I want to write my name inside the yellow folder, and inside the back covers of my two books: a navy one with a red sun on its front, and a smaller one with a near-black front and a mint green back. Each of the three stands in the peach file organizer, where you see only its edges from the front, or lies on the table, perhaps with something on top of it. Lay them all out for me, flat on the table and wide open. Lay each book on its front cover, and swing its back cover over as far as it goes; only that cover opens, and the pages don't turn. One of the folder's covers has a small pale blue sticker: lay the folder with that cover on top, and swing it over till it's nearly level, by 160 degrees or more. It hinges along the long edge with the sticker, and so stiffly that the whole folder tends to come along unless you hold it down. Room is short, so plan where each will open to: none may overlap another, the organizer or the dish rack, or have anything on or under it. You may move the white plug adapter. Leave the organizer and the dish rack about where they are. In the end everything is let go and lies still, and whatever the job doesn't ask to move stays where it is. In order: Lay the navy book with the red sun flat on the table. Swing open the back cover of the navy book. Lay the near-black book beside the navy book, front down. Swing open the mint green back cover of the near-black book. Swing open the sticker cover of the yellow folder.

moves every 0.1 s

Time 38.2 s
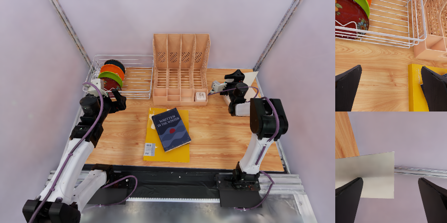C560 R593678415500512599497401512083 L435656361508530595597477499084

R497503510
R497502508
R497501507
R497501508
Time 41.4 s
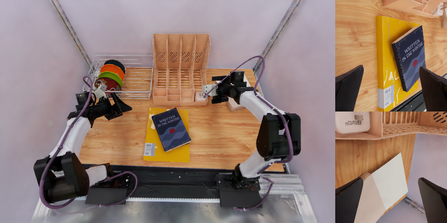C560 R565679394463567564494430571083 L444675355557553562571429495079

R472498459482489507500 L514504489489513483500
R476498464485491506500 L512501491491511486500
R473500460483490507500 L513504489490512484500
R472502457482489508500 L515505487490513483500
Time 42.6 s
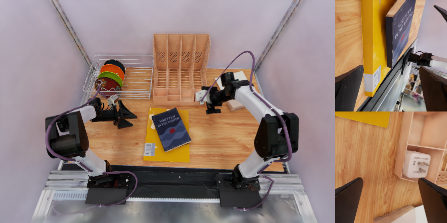C560 R546684370442579520484465592083 L452691349586542529542410508079

R476517457479488508500 L522514482494508487500
R480513463482489507500 L520509484496507488500
R478516459481488508500 L520515487496505490500
R477516456480488508500 L518516491498503492500
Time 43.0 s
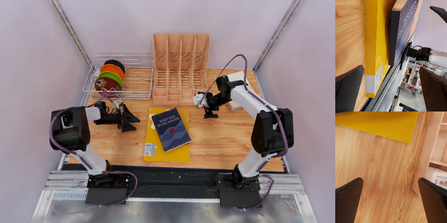C560 R541689362438578503477478595083 L456697346589539524538408509079

R480512461483489508500 L516512493499502493500
R479515457481489508500 L512505494498502493500
R481515455480489508500 L508498496499501493500
R483514457481490508500 L506494496498502494500
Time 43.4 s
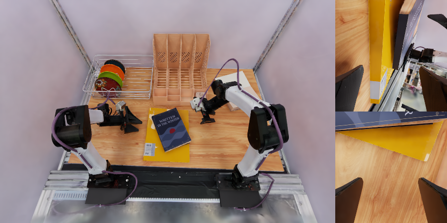C560 R535694355434575488469489595083 L458700347589538525537408508079

R482518461483492507500 L507494493497502494500
R484518466486494506500 L507494491496502494500
R485518469487495505500 L507494491496502493500
R488514474490496505500 L506495492496502494500
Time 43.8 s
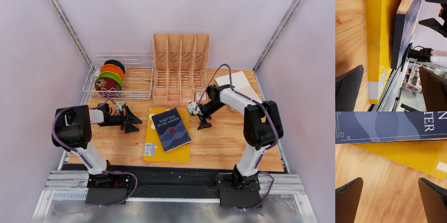C560 R531699349434571478464496593083 L459700346590536524535407508079

R490512480492498504500 L505497493497502496500
R491511482493499504500 L503499495498501498500
R491511484493499503500 L502500496
R491511483493499503500 L500500497
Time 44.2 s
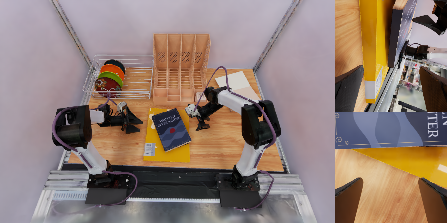C560 R529701349433571477463496593083 L460699345592533522532406509079

R492512483492499503500
R493511483492500503500
R493511483492500503500
R495508483492500502500
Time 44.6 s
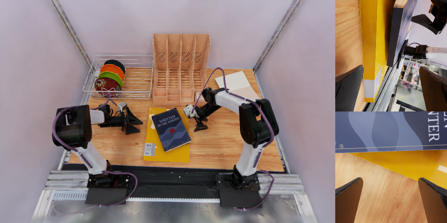C560 R527704349433570476463496593083 L460699344592533522532406510079

R497506482493500502500
R498504483493500502500
R499503482493500502500
R499502482493499502500
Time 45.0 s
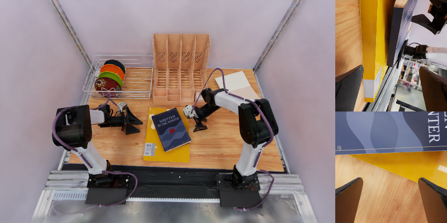C560 R527704349433570477464496593083 L460699344592534522532406510079

R499502482493499502500
R499501484493499502500
R499500488495499502500
R500499492497499501500
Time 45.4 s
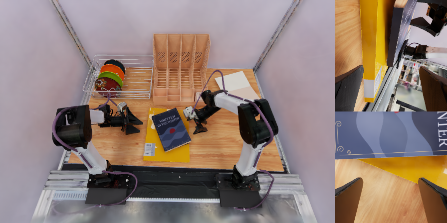C560 R527705345432568473463500593083 L460699344592534522532406510079

R500500495
R501500498
hold
hold
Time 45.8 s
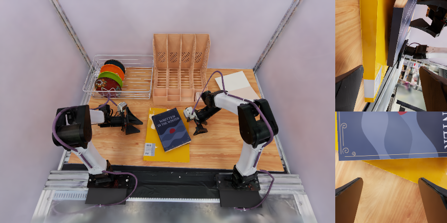C560 R527705344432567471463502593083 L460699344592533522532406510079

hold
hold
hold
R493500502 L502502501
R486501502 L505504501
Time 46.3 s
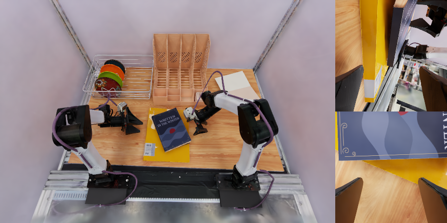C560 R526705344432567471462501593083 L460699344592533522532406510079

R480502502 L507505501
R476502504 L509507500
R474501507 L511508498
R472500509501503500500 L510509499
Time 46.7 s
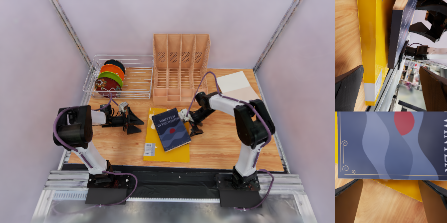C560 R520705342433567469460502592083 L462700344592533522532406508079

R469498511501503500500 L510510500
R466497512502503501500 L510511500
R464496512503503501500 L508510500
R465495513503503501500 L505509500
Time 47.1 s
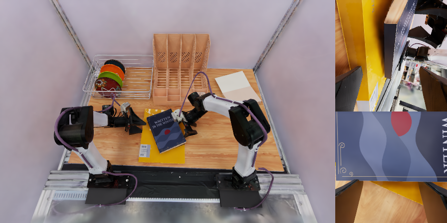C560 R512706341433567468461505592083 L464701345592533522532406507079

R465494514503503501500 L503508500497499500500
R464494516504503501500 L502508499497499500500
R465495515504503502500 L502507498497500500500
R467495514505502502500 L503507497496500499500
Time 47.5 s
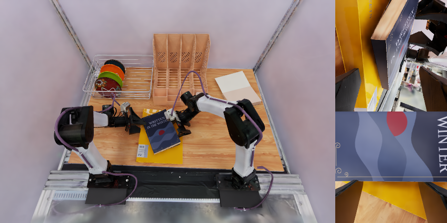C560 R504705341434567468461506592083 L464701345591533523533406507079

R471495514505502502500 L503506497497500499500
R477495515505502502500 L502506497497500500500
R479495515505502502500 L502506496
R480495515505502502500 L501506496
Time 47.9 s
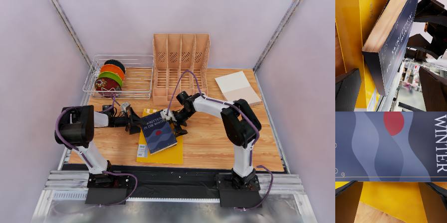C560 R500705341434568468462507592083 L464701346592532523531405508078

R479495515505502502500 L501505496
R478495514506501503500 L501505496
R478495514506501503500 L501505496
R479495514506501503500 L501505496
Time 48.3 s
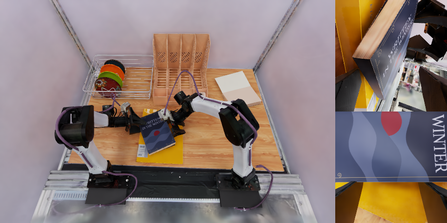C560 R498705341434568468462507592083 L464701346592532523531405508078

R481495514506501503500 L501505496
R484495514506501503500 L501505496
R486495513506501503500 L501505496
R486495513506501503500 L501505496
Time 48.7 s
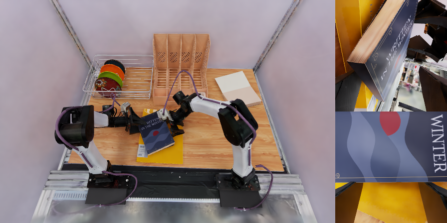C560 R496705341434568468462507592083 L464701346592532523531405508078

R486495513506501503500 L501505496
R487495513506501503500 L501505496
R488495513506501503500 L501505496
R492496510504501502500 L501505496
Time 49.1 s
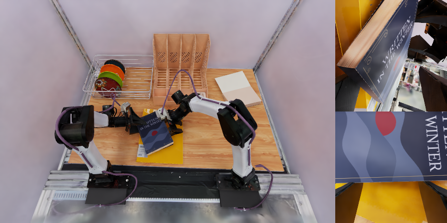C560 R494705343433568470463504593083 L464701346592532523531405508078

R495497508503501501500 L501505496
R498498505 L501505496
L501505496
L501505496
